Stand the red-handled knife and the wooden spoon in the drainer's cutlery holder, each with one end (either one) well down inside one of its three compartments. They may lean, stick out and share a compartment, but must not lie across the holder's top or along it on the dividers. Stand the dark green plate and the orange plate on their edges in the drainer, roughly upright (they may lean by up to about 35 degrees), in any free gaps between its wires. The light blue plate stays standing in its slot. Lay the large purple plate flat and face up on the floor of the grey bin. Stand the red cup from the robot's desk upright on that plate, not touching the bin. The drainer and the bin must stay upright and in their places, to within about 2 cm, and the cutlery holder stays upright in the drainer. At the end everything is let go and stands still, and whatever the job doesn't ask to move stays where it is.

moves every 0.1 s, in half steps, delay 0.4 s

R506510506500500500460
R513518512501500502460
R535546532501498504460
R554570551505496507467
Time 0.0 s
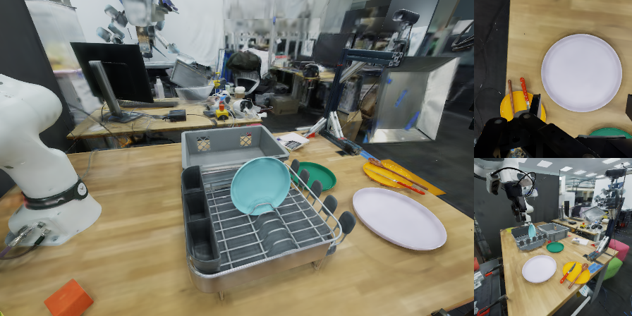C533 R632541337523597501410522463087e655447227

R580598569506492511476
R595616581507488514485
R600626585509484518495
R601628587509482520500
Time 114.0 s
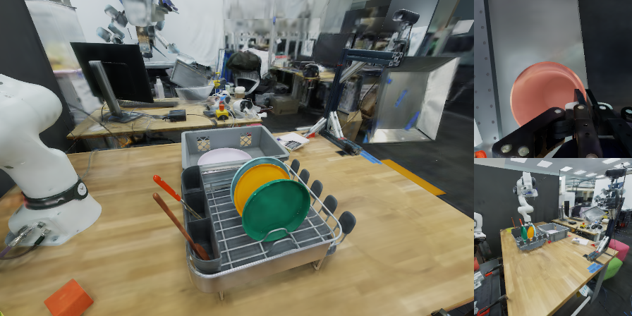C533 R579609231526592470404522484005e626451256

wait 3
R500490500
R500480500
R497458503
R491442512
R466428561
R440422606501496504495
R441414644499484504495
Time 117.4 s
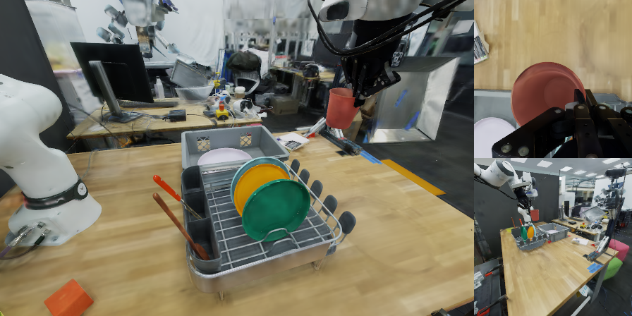C533 R568534357527590533532524408005e638448257

R357626646492424503495
R373650638494426502495
R386666632494430502495
R400676625497434503495
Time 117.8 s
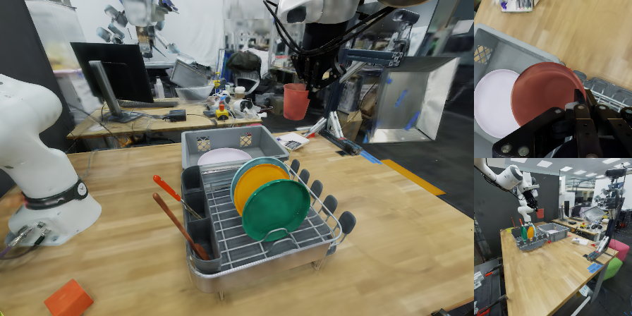C533 R547536374513591540566522428005e632455276

R407680620497438503495
R415674613499446503495
R418668610499452504495
R428646596501464504495
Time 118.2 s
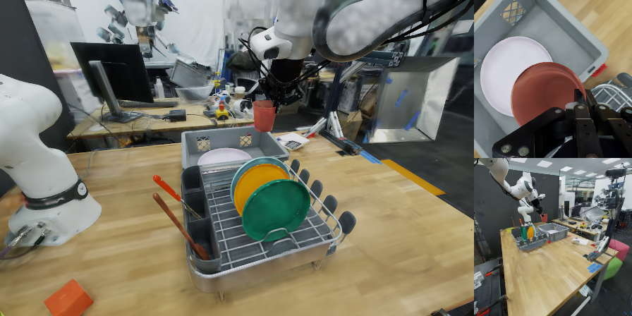C533 R530554390499592540587520456005e625469294

R439628585501474504495
R455600569503482503495
R466578559503488503495
R480558545505492502495
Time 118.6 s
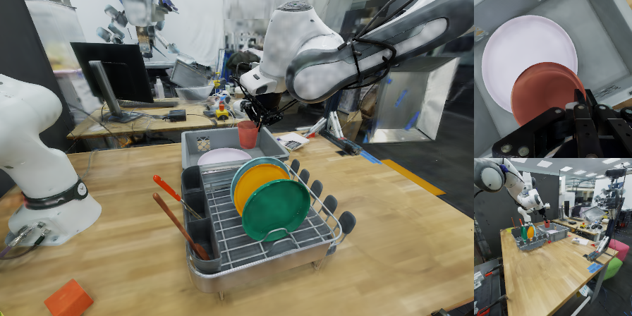C533 R520574401489592536596520479005e619487306

R489544536504496501495
R497538529
R500536525
R504538522
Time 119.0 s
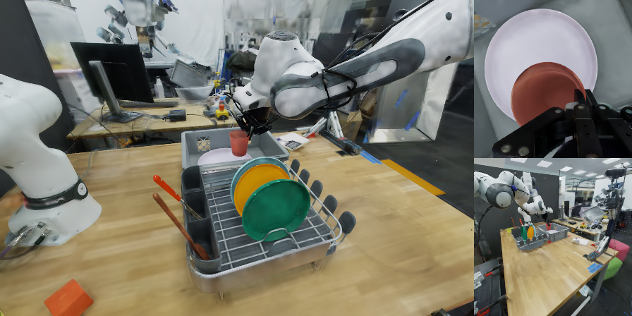C533 R514585408484592535597521487005e614501311

R507542521
R506540517
R502528512
R496512508
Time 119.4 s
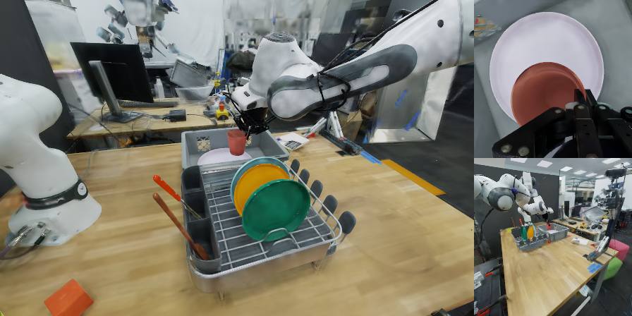C533 R512585409483592536597522488005e613504311

R493500505
R494492502
R497492499
R501496497
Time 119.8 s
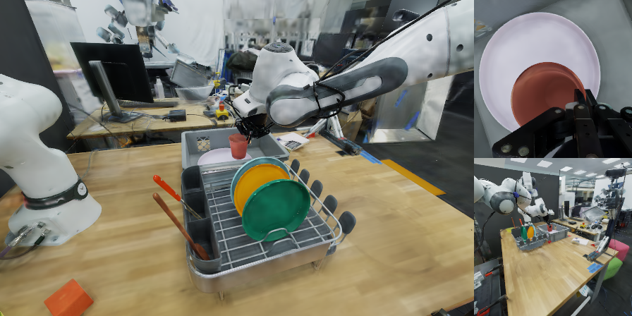C533 R514590411485592536597520488005e612507312

R503500497
R505500496
R505500496
R505500496
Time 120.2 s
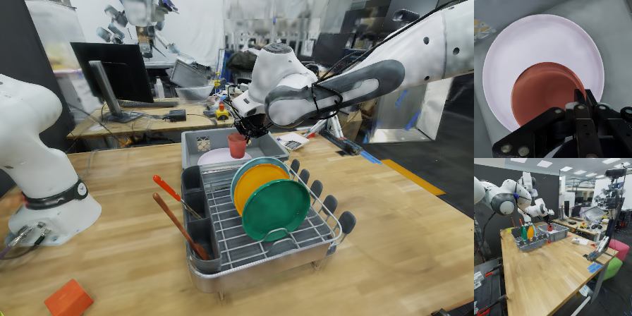C533 R512590412484592537597522489005e611508312

R505500496
R503500497
R502500495
R502500495
R503500497
R503498497
R504496499
R504496499
R502496499
hold
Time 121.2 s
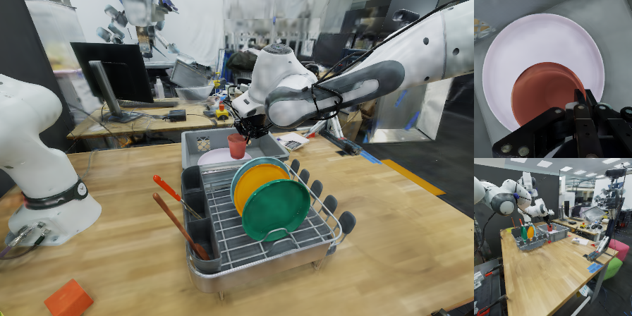C533 R512590412484592536597521489005e611508312

hold
hold
hold
R500510500
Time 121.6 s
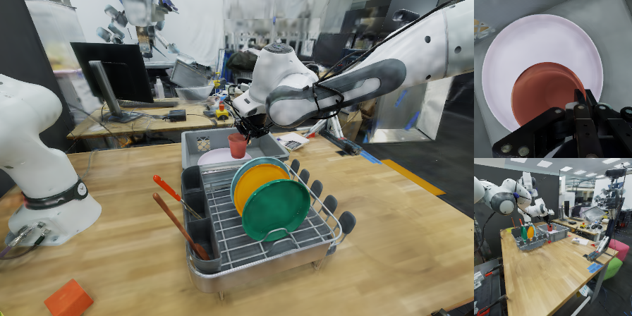C533 R513590412484592537597521489005e612508312

R500518500
R500542500
R498562501
R494578502
R491586503
R487578505
R486564507
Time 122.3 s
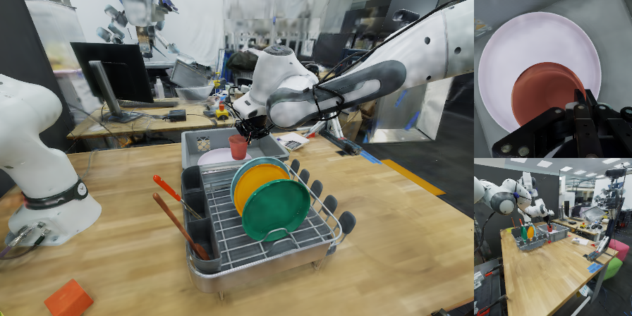C533 R514592411485592536597520489005e612508312

R485544512
R484530514
R483518517
R483512517
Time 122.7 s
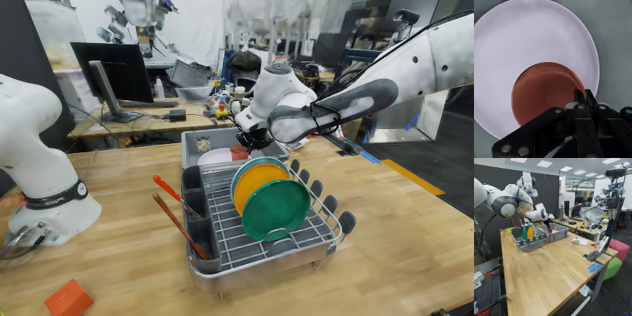C533 R515603410485593535597520490005e612512313

R483510517
R485510516
R486510515
R488506515
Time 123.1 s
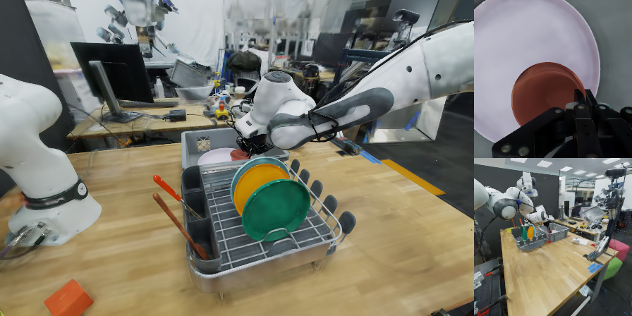C533 R515607410484593534597520489005e611515313

R491500518
R495498517
R497498516
R501498515
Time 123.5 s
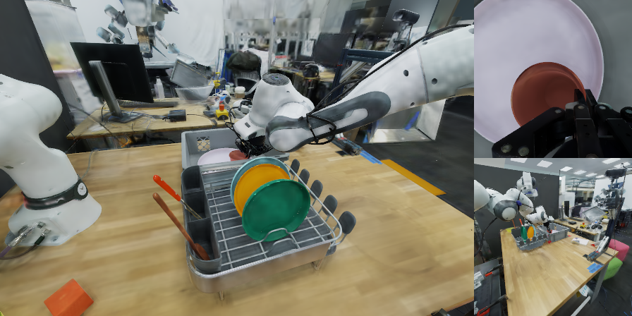C533 R514608410484592535597521490005e610516313

R501498510
R502498506
R501496504
hold
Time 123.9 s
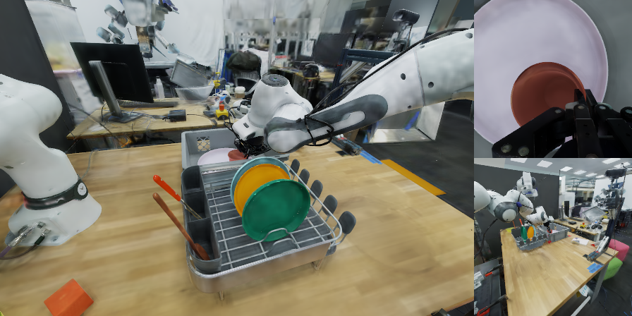C533 R513609411484592536597521489005e610518312

hold
R501496497
R501496497
R501498497
